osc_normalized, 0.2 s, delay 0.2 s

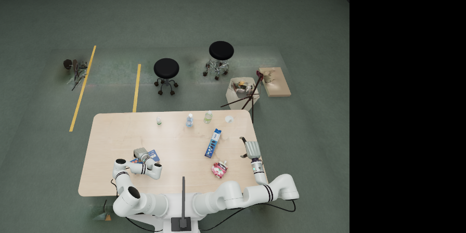R 333 -426 277, 37 52 -77, 90 1 44, 103, tips -28 72 135, -31 167 131, -37 89 85, -45 91 64, -61 91 54. L 321 247 104, -23 -1 -97, 88 43 -21, 104, tips -5 71 137, 5 165 135, 16 87 86, 30 90 69, 48 90 62. Camera -90 31 1440, 50 -2 -87, -2 -100 0

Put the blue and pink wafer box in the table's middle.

[0.000, 0.000, 0.000, 0.000, 0.000, 0.000, -1.00, 0.000, 0.000, 0.000, 0.000, 0.000, 0.000, 0.000, 0.000, 0.000, 0.000, 0.000, 0.000, 0.000, 0.000, 0.000, 0.001, -0.001, -0.040, 0.000, 0.000, 0.000, -1.00, 0.000, 0.000, 0.000, 0.000, 0.000, 0.000, 0.000, 0.000, 0.000, 0.000, 0.000, 0.000, 0.000, 0.000, 0.000]
